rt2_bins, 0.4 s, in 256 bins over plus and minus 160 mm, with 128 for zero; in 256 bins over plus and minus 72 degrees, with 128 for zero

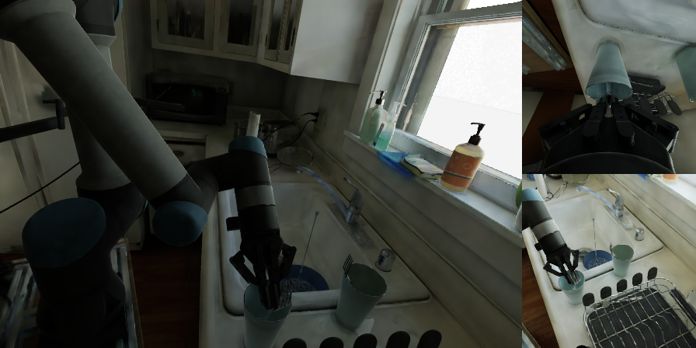R 297 -223 145, -11 -72 -68, 99 -16 0, 8. Camera 82 -461 525, 50 76 -42, 86 -49 14

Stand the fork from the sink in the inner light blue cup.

0 129 129 118 128 128 128 255
